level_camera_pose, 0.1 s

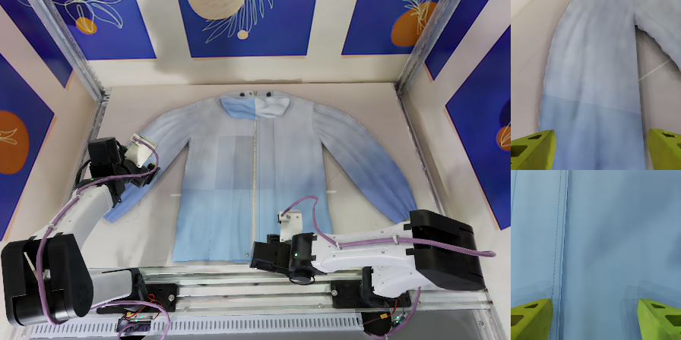R 78 817 257, -3 82 57, 100 2 2, 54. L -337 743 475, 8 66 74, 83 37 -42, 59. Camera 857, -1 86 51, 100 1 0
R519704314497582557600502502054 L416686369508566574583537458059

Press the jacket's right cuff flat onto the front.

R520695316497580559600503501054 L410691367523571566590511457059
